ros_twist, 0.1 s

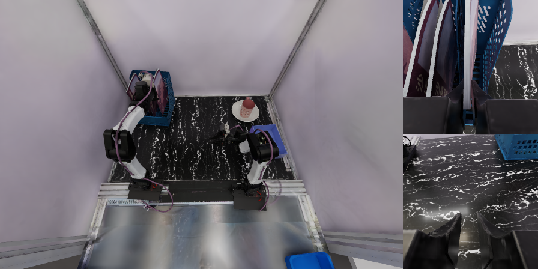R 279 -68 106, 5 100 -4, 100 -5 -4, 23. L 516 299 252, 93 0 -36, 2 -100 5, 6. Camera -189 -31 975, 50 2 -86, 5 -100 1

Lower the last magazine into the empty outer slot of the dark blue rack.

right_twist: {linear: {x: 0.000, y: 0.000, z: 0.000}, angular: {x: 0.00, y: 0.00, z: 0.00}}
right_gripper: {position: 0.023}
left_twist: {linear: {x: -0.008, y: 0.004, z: -0.065}, angular: {x: -0.02, y: 0.03, z: 0.02}}
left_gripper: {position: 0.000}
